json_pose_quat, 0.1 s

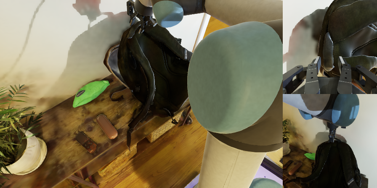R 694 -146 669, 33 7 -94, -92 -19 -34, 38. Camera 191 240 1226, 38 -31 -87, -63 -78 0
{"arm": {"position": [0.694, -0.146, 0.669], "rotation": [0.133, -0.765, 0.621, -0.109], "gripper": 0.038}}

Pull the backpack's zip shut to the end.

{"arm": {"position": [0.692, -0.143, 0.676], "rotation": [0.133, -0.765, 0.620, -0.109]}}
